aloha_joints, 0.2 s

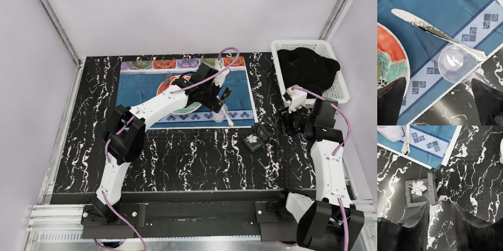R joints -16 57 43 -31 -32 -27, 278 -303 172, 73 35 -59, 43 -90 -1, 26. L joints -42 123 104 -28 -1 -2, 409 -70 130, 52 -45 -73, -66 -75 0, 83. Camera -196 4 982, 50 2 -87, -1 -100 -3
[-0.740, 2.152, 1.823, -0.495, -0.012, -0.027, 0.99, -0.276, 0.998, 0.753, -0.534, -0.566, -0.469, 0.31]

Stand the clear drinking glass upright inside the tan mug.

[-0.765, 2.147, 1.784, -0.415, -0.004, -0.009, 1.00, -0.276, 0.998, 0.753, -0.534, -0.566, -0.469, 0.31]
